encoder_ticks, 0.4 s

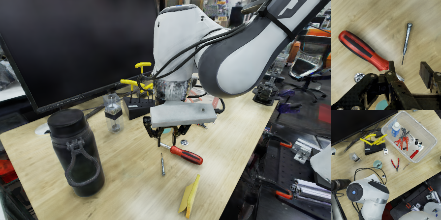R joints 24 15 6 -130 -5 147 78, 473 266 87, 2 -1 -100, 72 70 1, 42. Camera 293 569 434, 44 -71 -55, -83 -55 5
2318,2224,2114,571,1994,3723,2932,42

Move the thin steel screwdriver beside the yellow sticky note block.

2327,2250,2112,598,2014,3715,2985,42
